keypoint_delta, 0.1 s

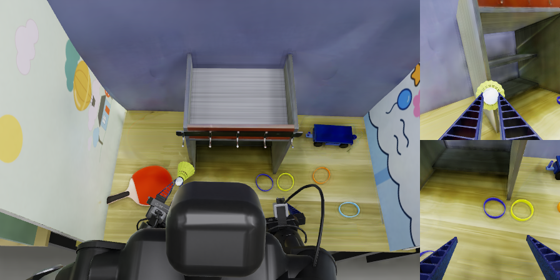R 194 1152 261, -12 59 80, 99 0 15, 103. L -121 1085 328, 46 -19 87, 89 16 -43, 22. Camera 1255, -1 91 41, 100 2 0

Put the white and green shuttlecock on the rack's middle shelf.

L543490515501470487541477472
